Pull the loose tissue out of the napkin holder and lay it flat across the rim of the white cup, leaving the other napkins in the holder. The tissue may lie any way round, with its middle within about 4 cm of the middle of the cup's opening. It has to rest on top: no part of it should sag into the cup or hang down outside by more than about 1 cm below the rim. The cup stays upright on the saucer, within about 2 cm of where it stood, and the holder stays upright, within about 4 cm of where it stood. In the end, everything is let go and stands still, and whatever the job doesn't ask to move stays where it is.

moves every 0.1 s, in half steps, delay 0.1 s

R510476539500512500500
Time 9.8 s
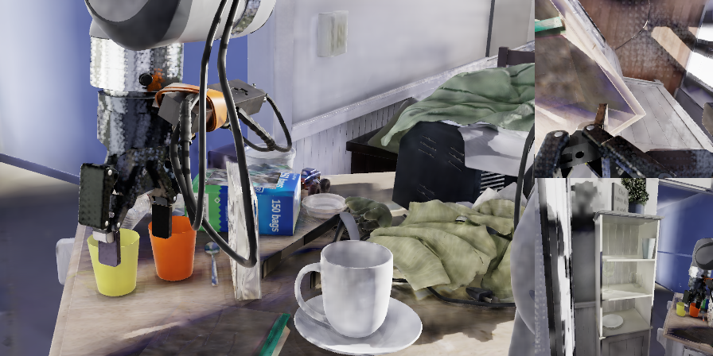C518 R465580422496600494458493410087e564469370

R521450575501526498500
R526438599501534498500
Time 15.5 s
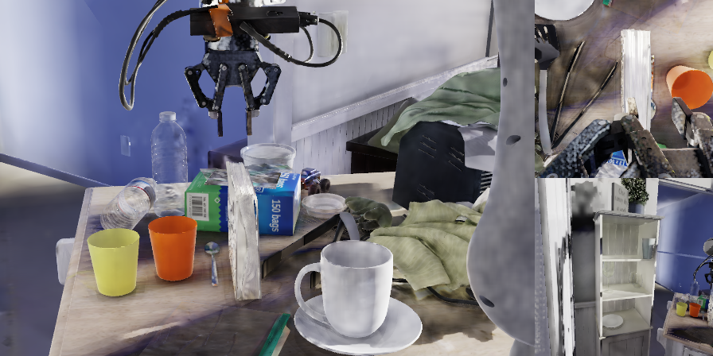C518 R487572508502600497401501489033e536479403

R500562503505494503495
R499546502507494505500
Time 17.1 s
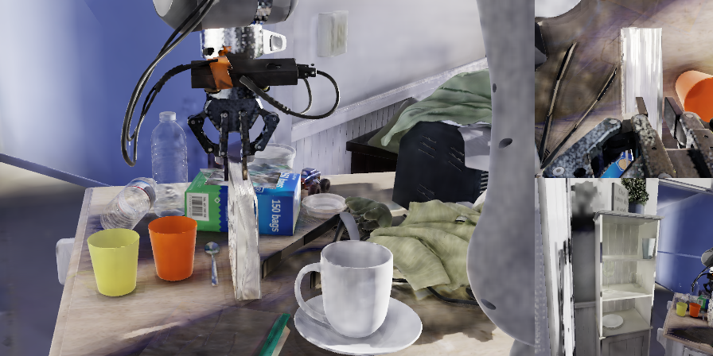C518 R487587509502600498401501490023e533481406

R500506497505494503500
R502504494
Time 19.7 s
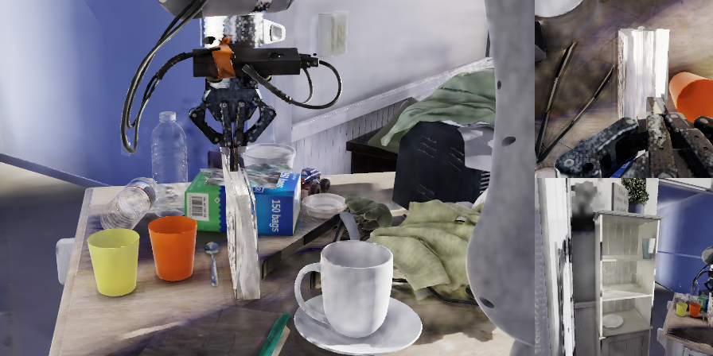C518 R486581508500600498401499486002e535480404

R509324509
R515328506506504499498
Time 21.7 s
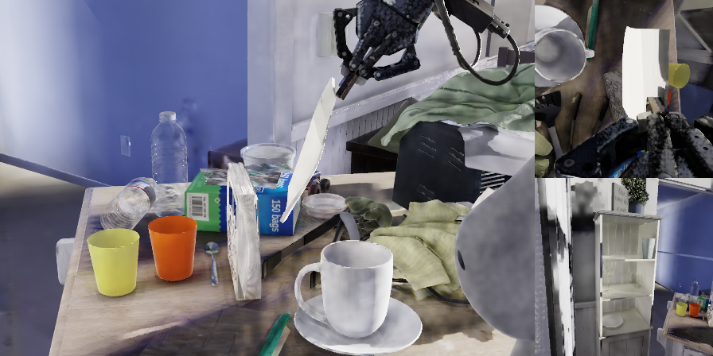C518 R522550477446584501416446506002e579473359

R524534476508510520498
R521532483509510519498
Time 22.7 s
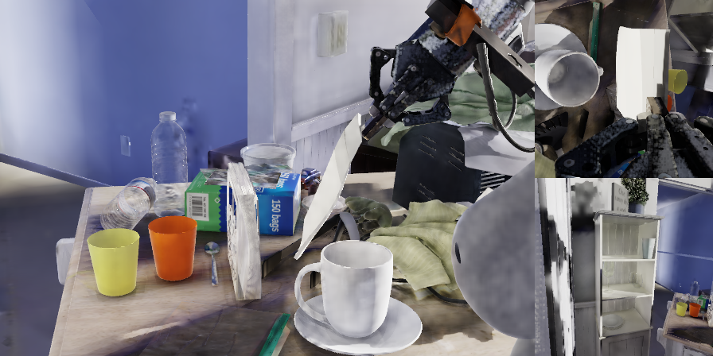C518 R529560469436577504424436509002e586476352

R508506506507508507498
R504502508508508506498
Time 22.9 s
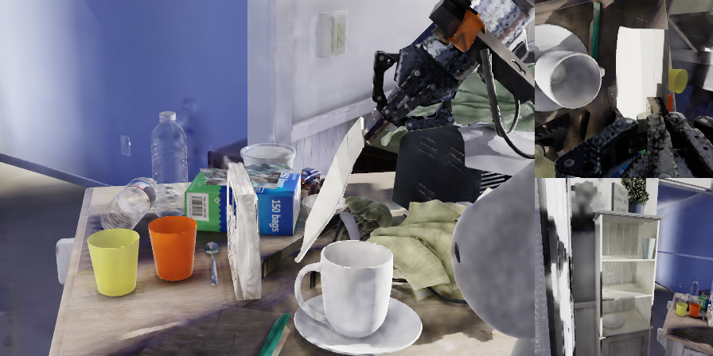C518 R529561469435576504424435509002e586476351

R505500511507508505498
R505500511507508505498
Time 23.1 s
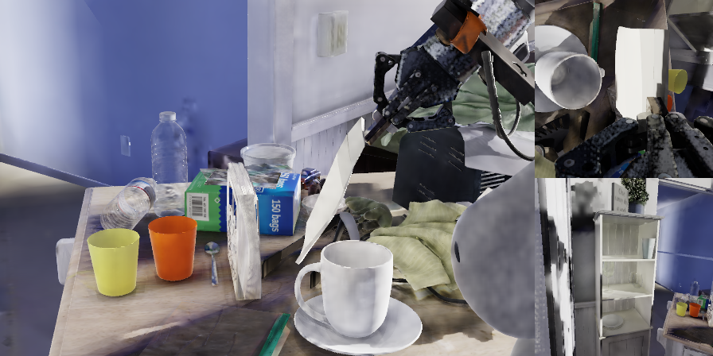C518 R529561468435576504425435509002e586477351

R505500511507508505498
R504500508507506505498
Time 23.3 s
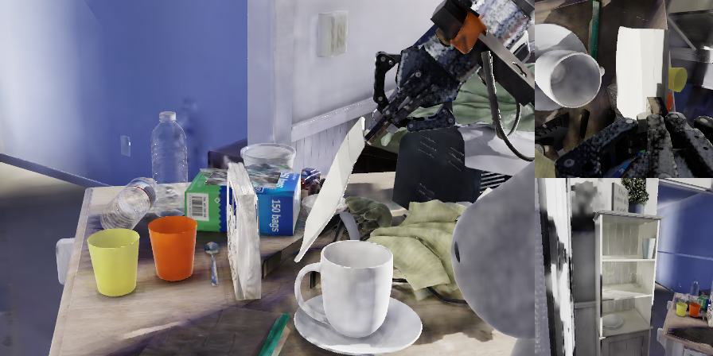C518 R530561469435576506425435510002e587477350

R502500504505504503498
hold
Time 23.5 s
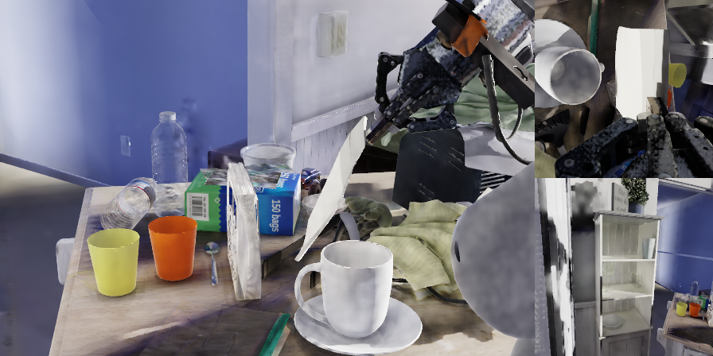C518 R530561469434575508426434510002e587477350

hold
hold
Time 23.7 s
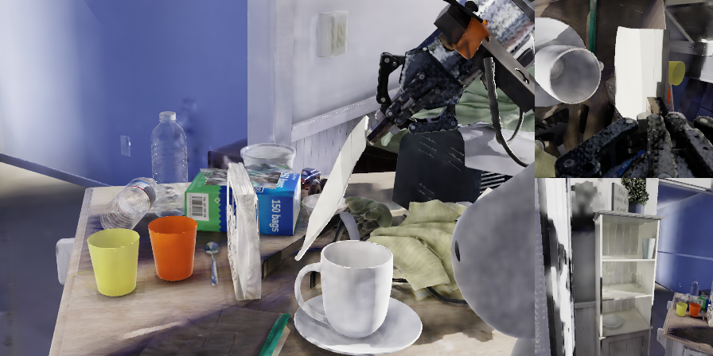C518 R530561469434574509426433510002e588478349

hold
R498500503
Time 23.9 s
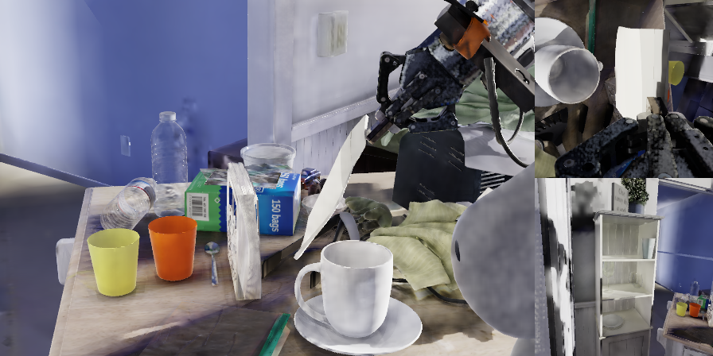C518 R530561469433574509427433510002e588478349

R498502503
R498502503
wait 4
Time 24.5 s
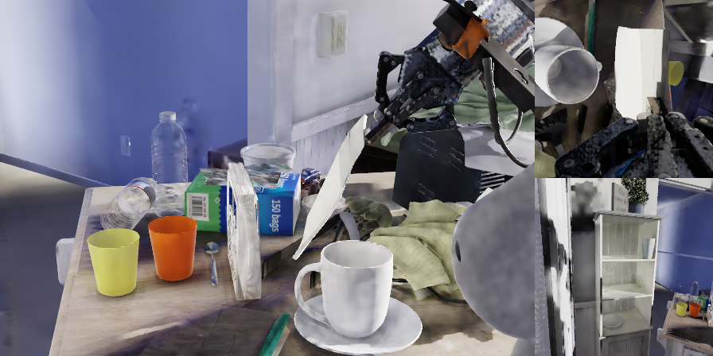C518 R530561469433574509427433509002e588478349

hold
hold
hold
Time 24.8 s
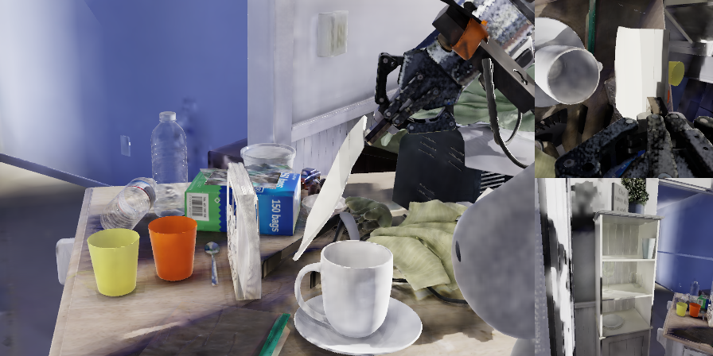C518 R530561469434574509426433510002e588478349

hold
R500496503
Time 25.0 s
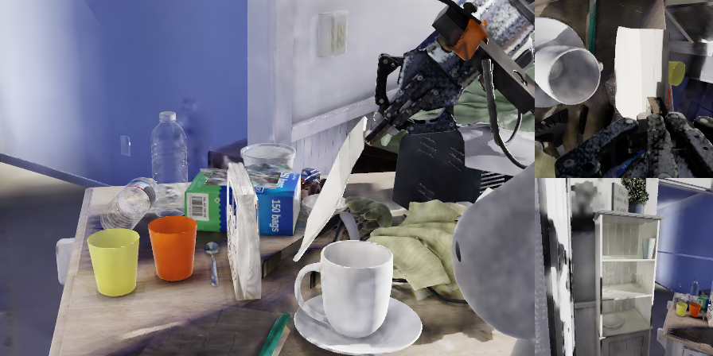C518 R530561469434574509426433510002e588478349

R500496503
hold
hold
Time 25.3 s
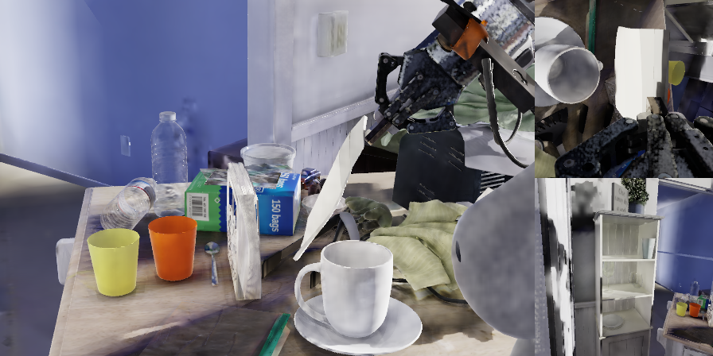C518 R530561470434574509426433510002e588478349

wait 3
R510528497499498504498
R522554496500498507498
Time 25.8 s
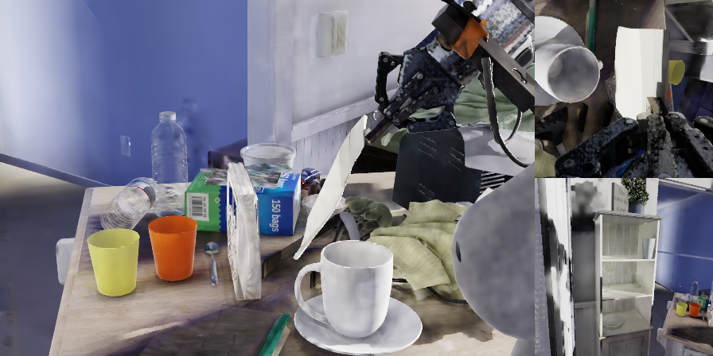C518 R530561470434574509426433510002e588478350

R525566496500500507498
R529580493500500510498
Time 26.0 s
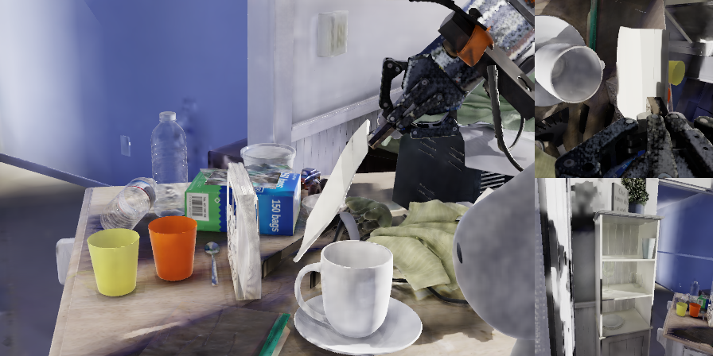C518 R532564470432573509428431509002e589477351

R530588492502500511498
R525578493503500510498
